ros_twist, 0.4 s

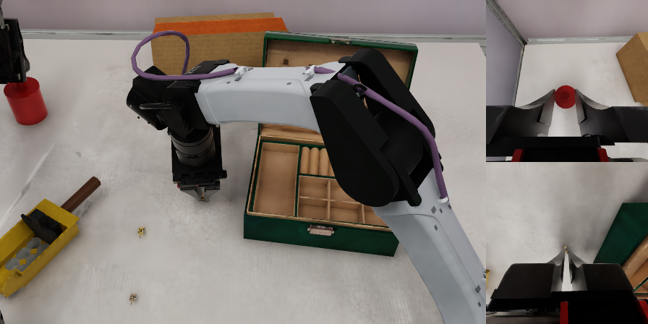R 309 60 18, 38 -1 -93, 8 -100 5, 7. L 510 396 120, 92 -2 -40, -3 -100 0, 39. Camera -246 -5 699, 67 0 -74, 1 -100 1

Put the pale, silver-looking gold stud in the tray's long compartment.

right_twist: {linear: {x: -0.019, y: -0.065, z: 0.084}, angular: {x: -0.05, y: 0.02, z: -0.16}}
right_gripper: {position: 0.000}
left_twist: {linear: {x: 0.000, y: 0.000, z: 0.000}, angular: {x: 0.00, y: 0.00, z: 0.00}}
left_gripper: {position: 0.040}
